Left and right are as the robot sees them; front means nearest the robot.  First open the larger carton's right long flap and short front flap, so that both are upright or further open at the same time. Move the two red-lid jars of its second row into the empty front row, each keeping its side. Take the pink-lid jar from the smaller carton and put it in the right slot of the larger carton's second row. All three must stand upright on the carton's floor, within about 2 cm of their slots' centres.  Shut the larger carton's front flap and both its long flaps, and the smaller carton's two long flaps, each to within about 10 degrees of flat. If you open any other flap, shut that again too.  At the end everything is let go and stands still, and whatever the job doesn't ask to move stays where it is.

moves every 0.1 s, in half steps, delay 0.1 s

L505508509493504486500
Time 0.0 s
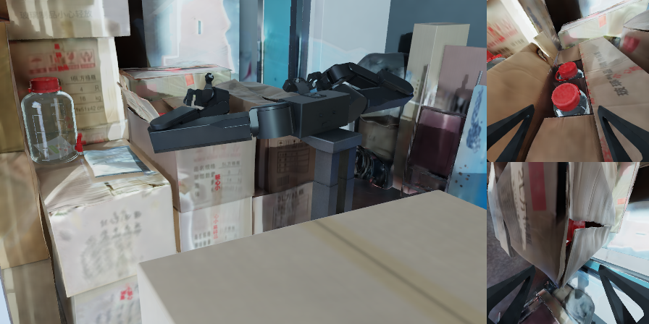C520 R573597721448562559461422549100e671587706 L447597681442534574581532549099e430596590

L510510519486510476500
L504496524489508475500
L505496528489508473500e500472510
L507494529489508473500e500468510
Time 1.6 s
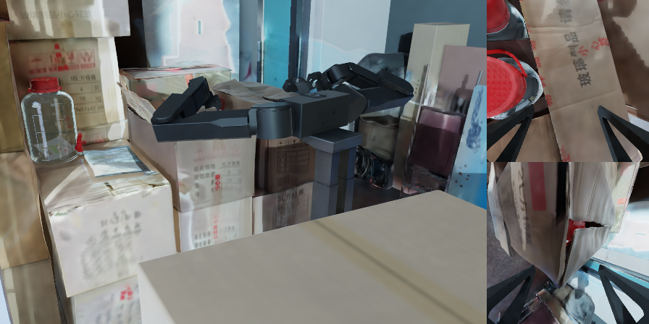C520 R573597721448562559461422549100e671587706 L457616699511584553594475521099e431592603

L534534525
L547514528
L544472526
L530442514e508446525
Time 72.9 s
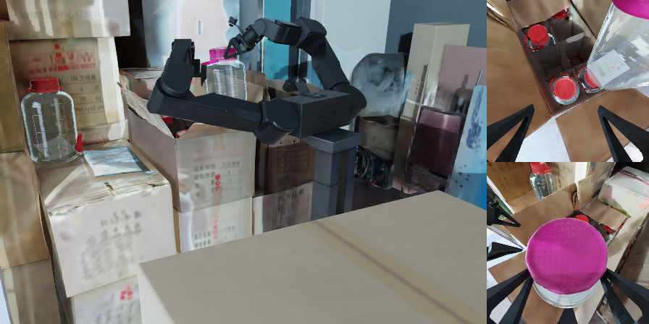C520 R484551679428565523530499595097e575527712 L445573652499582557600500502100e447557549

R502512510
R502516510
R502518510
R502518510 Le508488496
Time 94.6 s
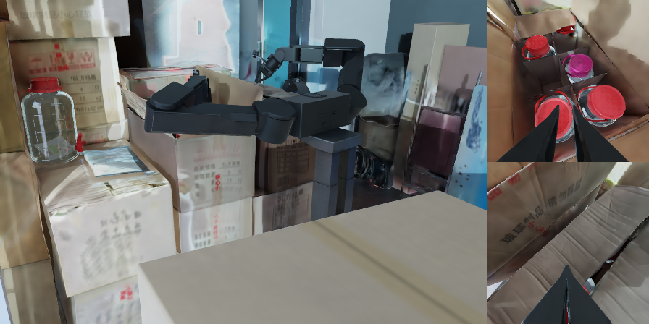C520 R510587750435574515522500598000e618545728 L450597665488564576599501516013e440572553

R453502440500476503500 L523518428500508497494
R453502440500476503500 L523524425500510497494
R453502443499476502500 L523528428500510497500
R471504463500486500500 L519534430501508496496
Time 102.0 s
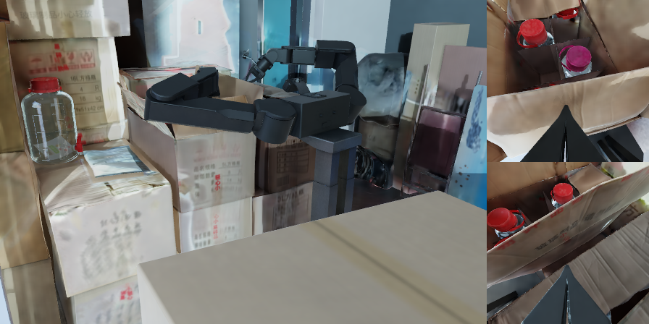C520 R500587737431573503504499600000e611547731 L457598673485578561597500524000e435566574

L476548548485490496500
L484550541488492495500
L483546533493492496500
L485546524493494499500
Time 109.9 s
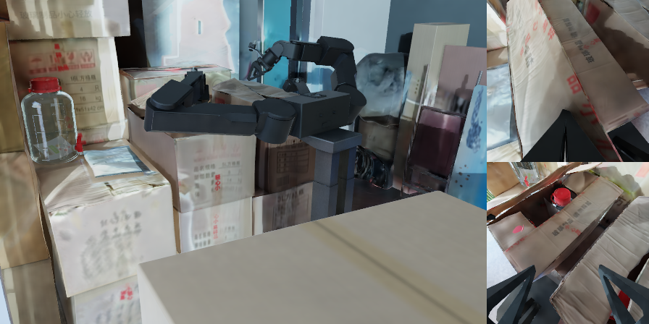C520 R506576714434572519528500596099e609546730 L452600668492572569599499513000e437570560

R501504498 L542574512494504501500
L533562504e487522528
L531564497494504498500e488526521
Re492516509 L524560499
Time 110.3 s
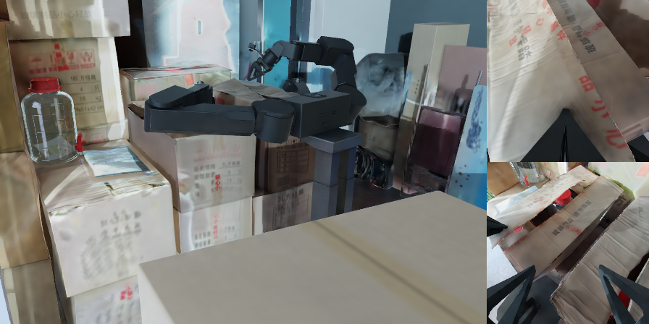C520 R507577714434573519528500596099e609546730 L455613671490574567599500515000e435572566

Re494516511 L516510487497504500514
R497498497 L509466474494504498506
R500496500 L499432476
R502496501 L487422471507498504530
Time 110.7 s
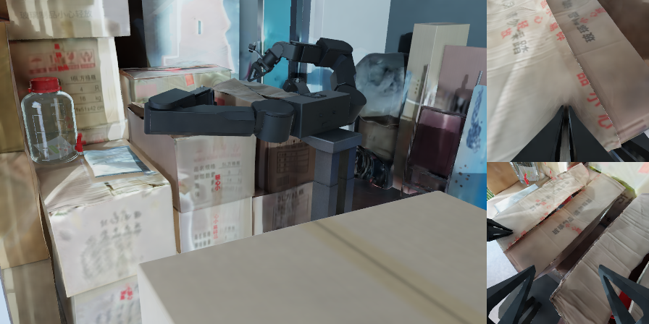C520 R507578714434573518528501596099e609548731 L457611668493576565599500511002e435573565

R502496501 L485428464506496502535
R499494502 L487430469507498501521
L491452480506498499500
L488462480504496501540
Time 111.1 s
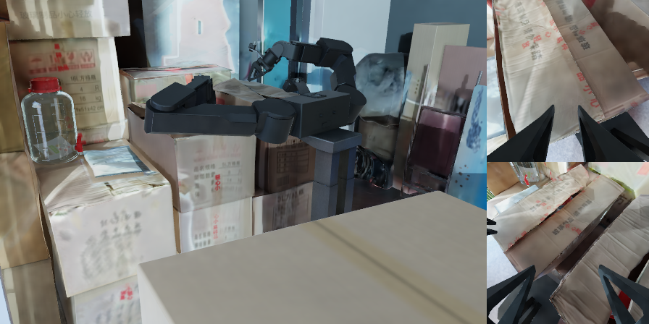C520 R507577714434573519528500596099e609548731 L456601663492575565599500512036e438571557

L491466477503496500540
L491460477507494501540
L493466481504496501529
L496472483504498501517
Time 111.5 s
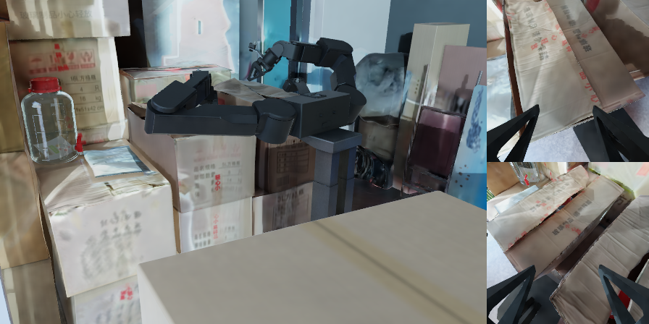C520 R507577714434573519528500596099e609548731 L455597659491576564599500514095e439571554

L496474486506498499505
L494476485
L494474485
L494474485
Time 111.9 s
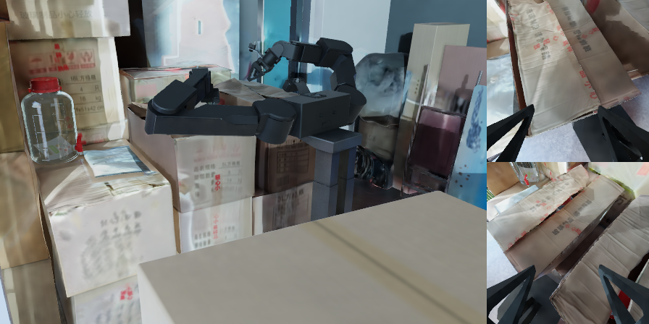C520 R507577714434573519528500596099e609548731 L454595657491576565599500514099e440571552

L495476488
L496482492
L498486493
L498488493
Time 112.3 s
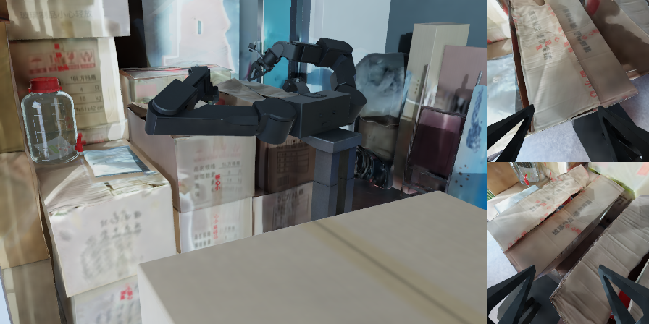C520 R507577714434573519528500596099e609548731 L454593656491575565599500514099e440571551

L497488495
L497488495
L498492496
L500496497
hold
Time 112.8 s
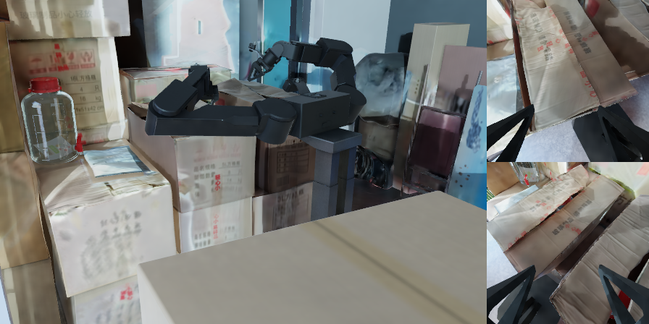C520 R507577714434573519528500596099e609548731 L454592656490574566599500515099e441571550

hold
hold
hold
hold
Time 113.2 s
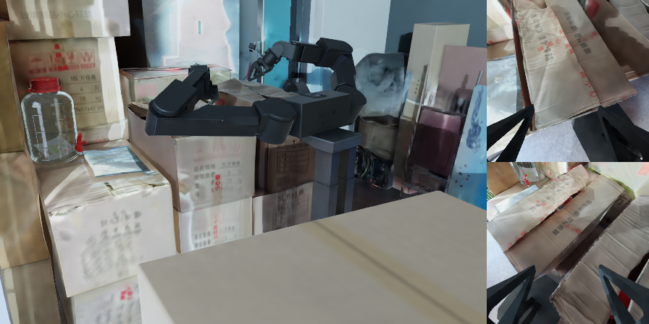C520 R507577714434573519528500596099e609548731 L453592656490574566599500515099e441571550

hold
hold
hold
hold
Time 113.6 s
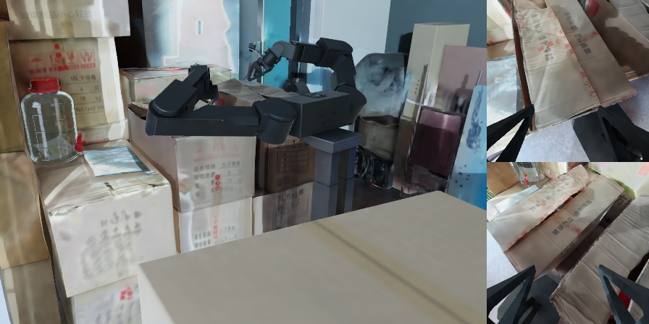C520 R507577714434573519528500596099e609548731 L453592656490574566599500515099e441571550

hold
hold
hold
hold
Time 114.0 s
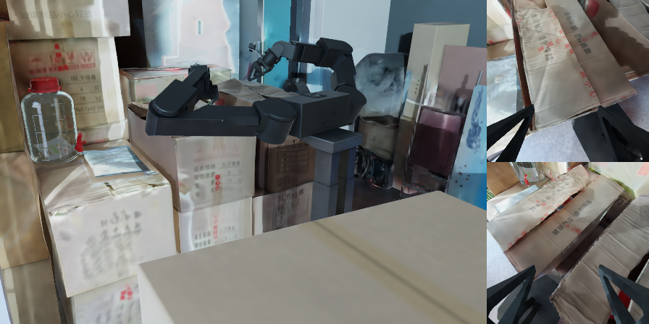C520 R507577714434573519528500596099e609548731 L453592656490574566599500515099e441571550

done
